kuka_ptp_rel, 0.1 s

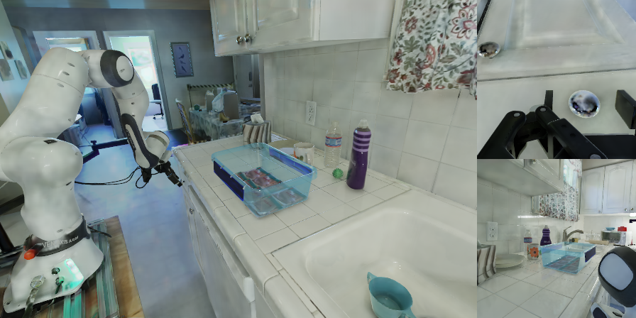R joints 41 40 3 -116 -88 160 135, 441 427 -127, 48 2 -88, 12 99 9, 67. Camera 156 -695 438, 47 79 -38, 84 -53 -7

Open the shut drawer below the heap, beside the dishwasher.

PTP_REL {A1 0.08, A2 0.07, A3 -0.09, A4 0.05, A5 0.01, A6 0.06, A7 0.03}
GRIP(68.0)
